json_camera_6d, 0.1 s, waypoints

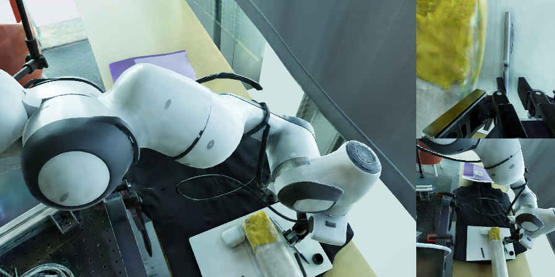R 212 248 836, -16 64 76, 81 -36 47, 23. Camera 862, 0 -59 -81
{"arm": {"position": [0.212, 0.248, 0.836], "rotation": [-0.572, -0.683, 0.455, 0.805, -0.361, 0.471], "gripper": 0.023}}

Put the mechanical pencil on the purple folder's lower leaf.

{"arm": {"position": [0.207, 0.253, 0.840], "rotation": [-0.572, -0.686, 0.450, 0.804, -0.360, 0.474], "gripper": 0.023}}
